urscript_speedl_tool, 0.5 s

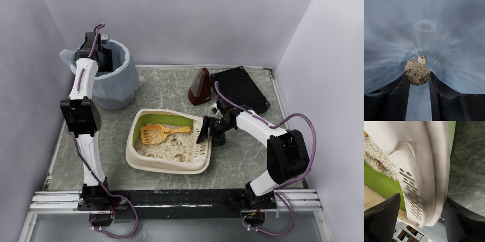R 119 860 408, -53 85 3, 85 53 -8, 60. L -343 772 755, -6 74 67, 100 2 7, 29. Camera 946, 2 86 52, 100 -2 0

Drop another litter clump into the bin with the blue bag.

speedl(in_tool([0.000, 0.000, 0.000, 0.00, 0.00, 0.00]), a=5) # right
rq_move(195) # right
speedl(in_tool([-0.001, -0.001, 0.001, 0.00, 0.00, 0.00]), a=5) # left
rq_move(254) # left
